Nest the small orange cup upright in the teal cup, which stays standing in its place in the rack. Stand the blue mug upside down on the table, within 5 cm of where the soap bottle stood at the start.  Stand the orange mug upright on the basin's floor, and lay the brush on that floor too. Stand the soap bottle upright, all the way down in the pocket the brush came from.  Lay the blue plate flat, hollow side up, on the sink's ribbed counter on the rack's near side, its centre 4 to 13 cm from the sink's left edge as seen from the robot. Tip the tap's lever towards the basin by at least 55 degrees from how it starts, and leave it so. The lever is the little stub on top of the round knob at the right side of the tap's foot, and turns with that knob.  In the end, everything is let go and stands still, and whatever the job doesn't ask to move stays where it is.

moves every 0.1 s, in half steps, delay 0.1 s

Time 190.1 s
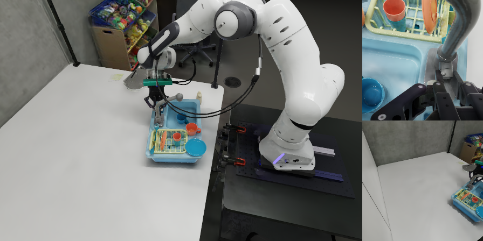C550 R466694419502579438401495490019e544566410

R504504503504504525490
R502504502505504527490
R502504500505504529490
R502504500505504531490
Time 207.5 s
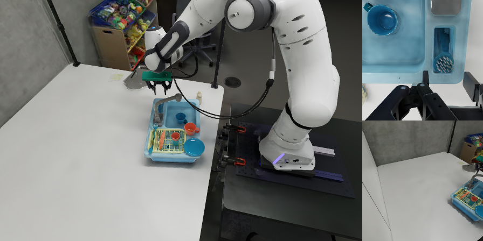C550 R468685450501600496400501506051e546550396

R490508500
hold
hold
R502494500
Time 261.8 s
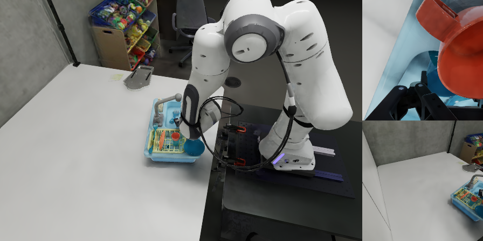C550 R502708416491595529408503460055e537550365

R501420484496502501490
R494426487497502504490
R494436489e551456454
R497458493
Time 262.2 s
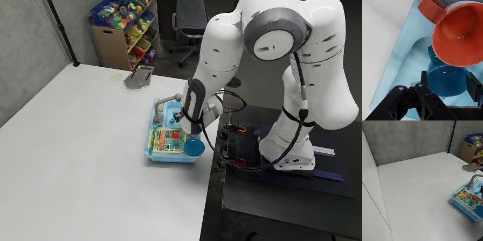C550 R501697414490595529408502460055e544543358

R499476496
R500490498
R500496502
R497498504
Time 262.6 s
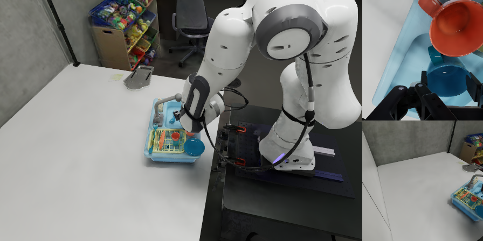C550 R502694414490595529408502460055e547541355

R495496503
R493496503
R489496502
R489498502
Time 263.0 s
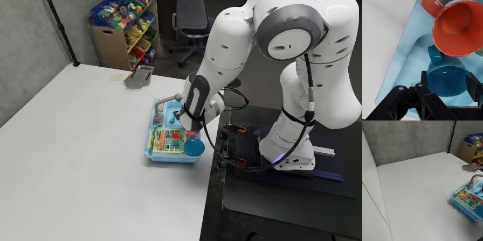C550 R502694414490596528407502462055e547540354

R493500503
R498500502
hold
hold
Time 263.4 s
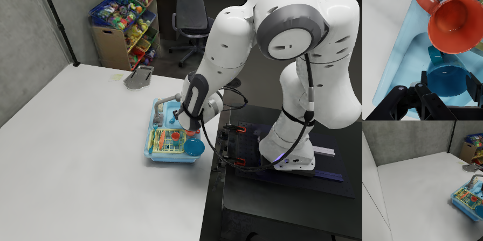C550 R501694414490596528408502461055e547540354

hold
R511492504
R523482506
R535470510
R543462508
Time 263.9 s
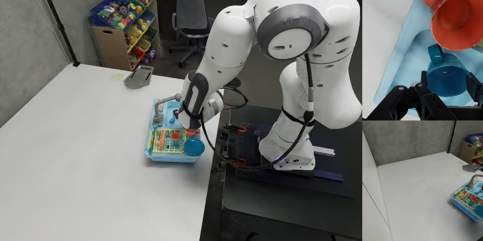C550 R502693415490595528408502461055e548540354

R550450507
R552444507
R543446497496500501490
R531454483492500499490
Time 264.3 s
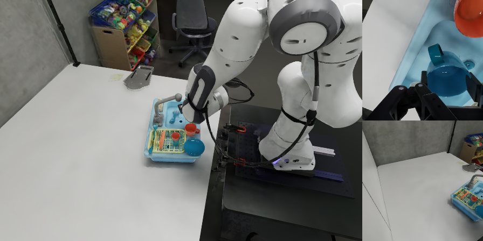C550 R508686419491595529407503462055e554536352

R509462451485500495490
R491466427477502490490
R485474438483504491490
R475474437483508491490
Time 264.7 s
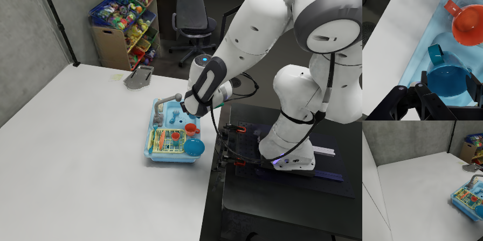C550 R510681410496598518408503462055e563531346

R468474438484510487490
R464470439482510487490
R459466436482510485490
R457466435483512483490
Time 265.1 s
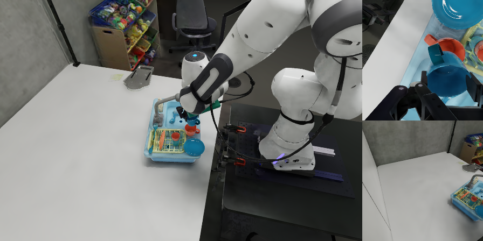C550 R507679398503600504407505464055e567530343

R456466437485512483490
R459468436484512485490
R463470435484512485490
R468472429484514485490
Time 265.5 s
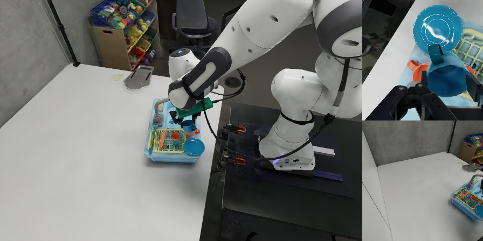C550 R503675386511599492406507466055e568530342

R471476422484514489490
R474478416481516491490
R477480413481516495490
R483482410478518498490
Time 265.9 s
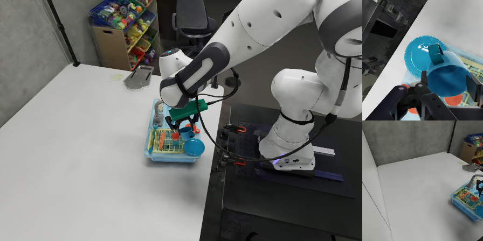C550 R501672372517596478406510469055e569529343

R488484406478520500490
R492484405478520500490
R503488403479522502490
R512492400479522504490
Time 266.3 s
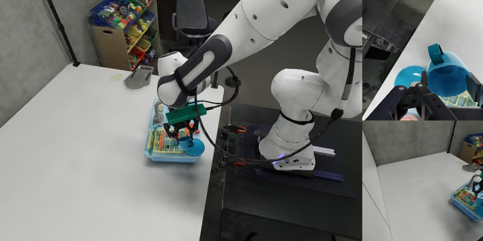C550 R500670358515592465404506473055e572527347

R517494402481522507490
R521498404482522511490e549476600
R523500407481524513490
R523500407481524515490
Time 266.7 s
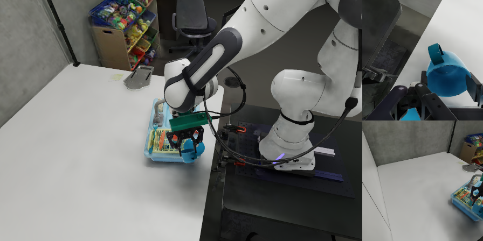C550 R503670342510588453402500479055e576525355

R518502412479526515490
R511508415479524517490
R508518418481522515490
R506522452494514511490
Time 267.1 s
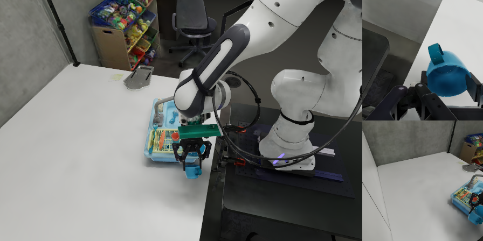C550 R505668325498578437401490491055e579524360

R501538460497512506490
R495552459495510503490
R493564448491510503490
R494566464498508500490
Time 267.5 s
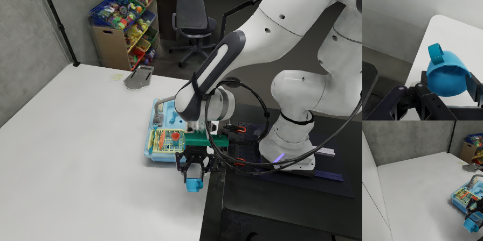C550 R506668314490569428401483498055e577525353

R488584474501504494490
R483596479500504488490
R480608478499504486490
R476624488500502480490
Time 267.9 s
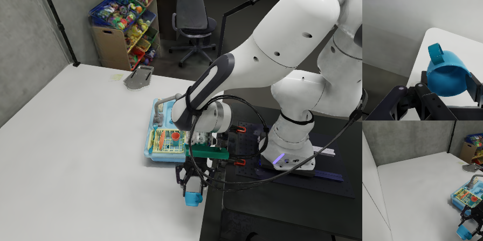C550 R503674305488563423401483501055e570531337

R475636493502498476490e387618393
R474642499503498474490e383624414
R475644502503498470490
R479644502502498468490
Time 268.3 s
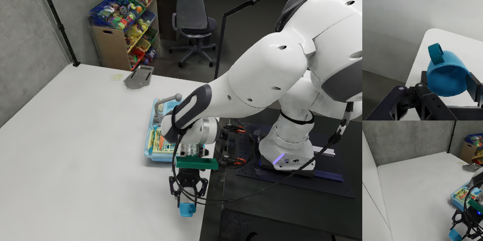C550 R499685301493560420401488500055e559542325

R485638503502498468490
R493638505500500467490
R499632506500502467490e413616489
R506618511502502468490e427600499
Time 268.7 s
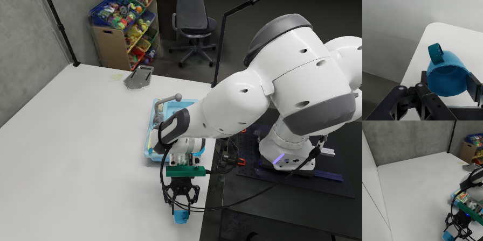C550 R494700298500557418400496497055e546557320

R512606514503502472490
R517592517504502476490
R523582518506502477490
R525568517508504479490
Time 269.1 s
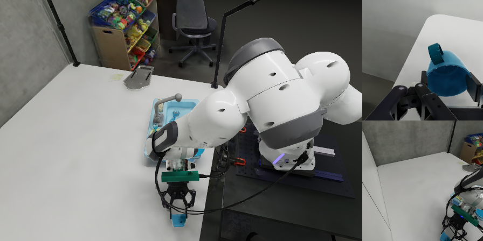C550 R493708298503555417400500497055e540566320

R527564517507504481490
R527560517507504481490
R529560519507506481490
R527558519507506481490
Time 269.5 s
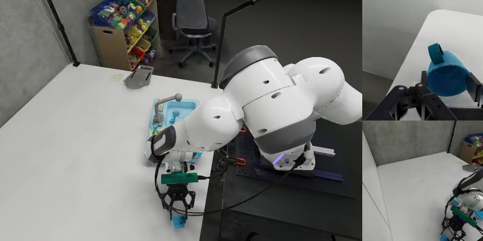C550 R493711298504555417400501496055e538569319

R529556519507506481490
R529556519507504483490
R529554519507504483490
R527554519507506483490
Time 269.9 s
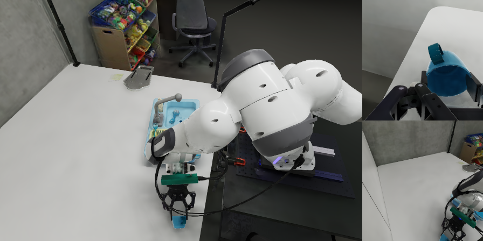C550 R494714298504556417400502496055e537571319

R527550519507506483490e480526511
R529548519507506483490e482524511
R527544519507504483514
R527544521509504483511
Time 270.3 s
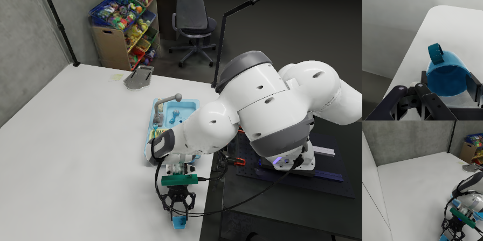C550 R494714298504555417400503497055e537572320

R529544521509504483511
R531544522509502483506
R529542521509502485500
R520530516508500489500
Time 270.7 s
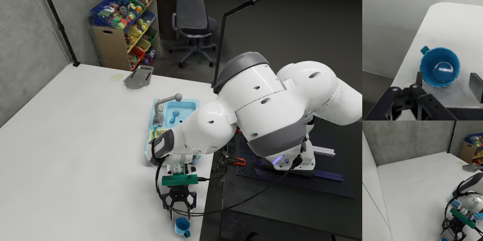C550 R496718300505556417400507498066e536573320

R509516508505500495500
R500504502
R496496499
R498494500
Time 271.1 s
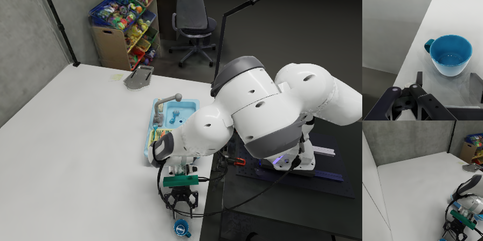C550 R497721301507558418401510499066e535575320

R500494500
R502494500
R502494500
R502494500
R502494500
R502494500
R502494500
R502494500
R502494500
R502496500
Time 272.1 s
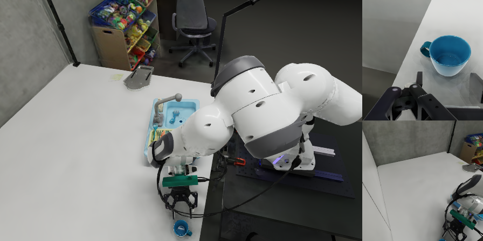C550 R497720301507558419400510498066e535575320

hold
hold
hold
hold
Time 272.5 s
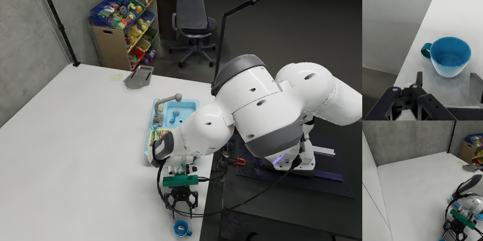C550 R497720301507557418400510499066e535573321

hold
R513486508506498501500
R525470517510496502500
R522446512514492511500
R513426504517490519500
R498414489519484528500
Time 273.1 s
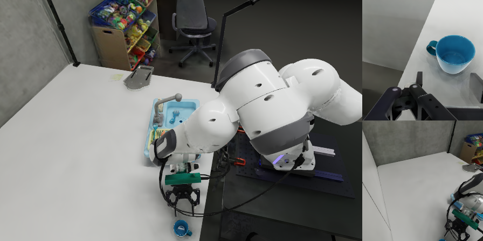C550 R499717303507561421400507497066e538569320

R491410480523482532500e581390500
R490422476524478535500e579402502
R492436476524476535500
R497454481527474533500
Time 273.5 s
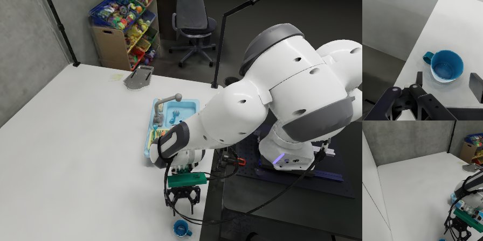C550 R497707301503571430401492487066e548557318

R499470486527474531500
R500482488529472530500
R500488488529470530500
R498490487529470530500
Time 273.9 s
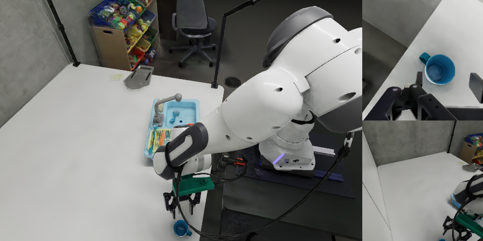C550 R497702298499581442406479472066e557549317

R499492486530468528500
R497494485530468528505
R495496483530468528505e538496478
R493498483530468528505e535500476
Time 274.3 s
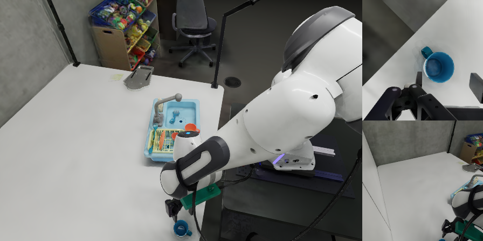C550 R497702297495589455415473454069e564548313

R493502481528468525500
R492504476528468523500
R491508472530466524500
R489514470530466524500
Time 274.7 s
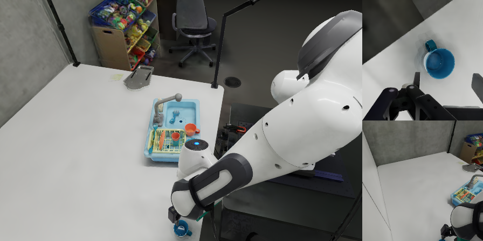C550 R498702296489594469427471438072e570548310

R487520469532466524500
R486530475535466522500
R485536479537466521500
R485540481535466518500
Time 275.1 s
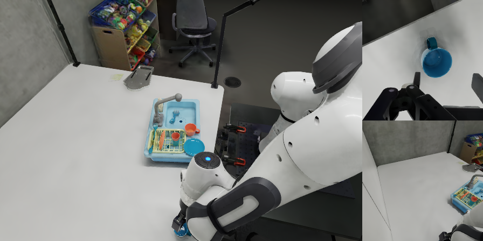C550 R498702293482597483444476421072e575550304

R485542483534468516500e518560444
R484542485530474511500e515558452
R484538487527480509500
R486534487521486508500
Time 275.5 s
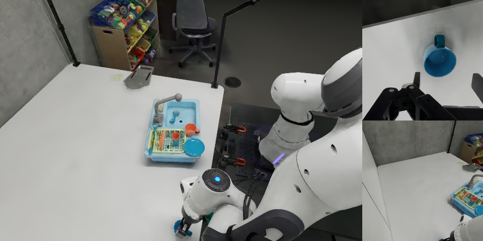C550 R498705293477597494458485411072e579554300

R488532488517490507500
R488530490513492504500
R488528490513492504500
R485526491511492504500
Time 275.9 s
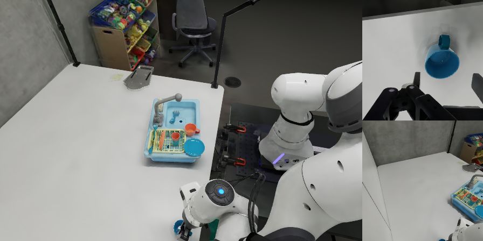C550 R498707292475597501464492407072e581558296

R485524493511494504500
R487520494509496504500
R487518494506498503500
R487516492
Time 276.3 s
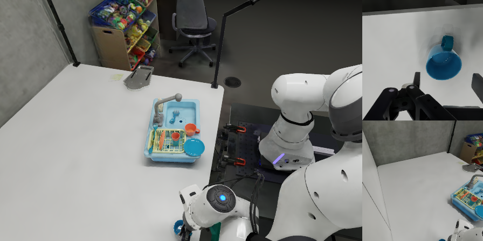C550 R498709293474597504468496405072e582560294

R487514492
R485514491
R487514492
R489514492
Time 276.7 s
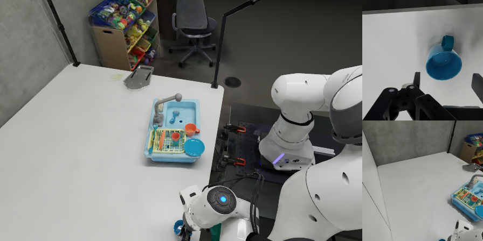C550 R497709292474596505469496405072e583561294

R493512495
R498508498
R502504498
R504500499
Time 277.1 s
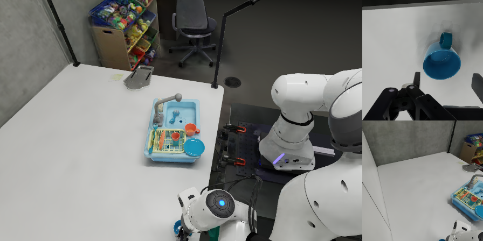C550 R495711292472596506468497405072e583563292

R505498497
R505498497
R504498499
R504498499
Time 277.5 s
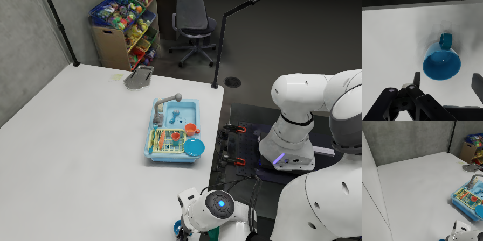C550 R495711292473596506468497405072e583564292

R504498499
R504496499
R502496498
R502496498
R498508498500500498500
R494518497
R494528499503500496500
R489534502
